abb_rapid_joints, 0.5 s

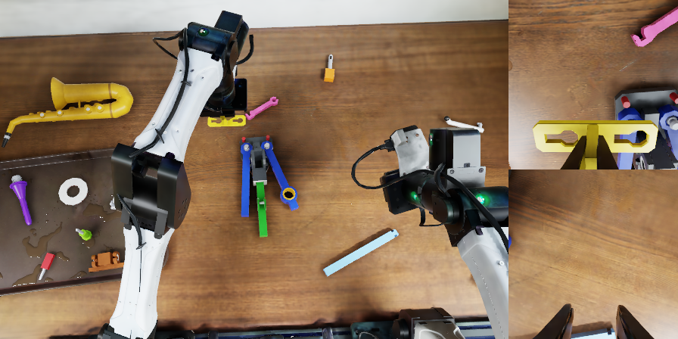R joints 0 63 51 -49 -7 -11, 272 -225 173, 47 13 -87, 26 -97 0, 28. L joints -21 140 136 -83 1 -19, 454 79 109, 4 -3 -100, -2 -100 3, 7. Camera 27 35 890, 36 -1 -93, -4 -100 0
T_ROB_R: MoveAbsJ [-0.2,63.4,51.1,-49.5,-7.2,-11.3], vmax, fine, tool0;
T_ROB_R: g_MoveTo 28.1;
T_ROB_L: MoveAbsJ [-20.8,139.8,136.0,-82.6,1.1,-18.7], vmax, fine, tool0;
T_ROB_L: g_MoveTo 6.9;

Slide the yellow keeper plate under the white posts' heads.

T_ROB_L: MoveAbsJ [-27.9,138.1,128.3,-77.2,-1.1,-28.4], vmax, fine, tool0;
T_ROB_L: g_MoveTo 0.0;
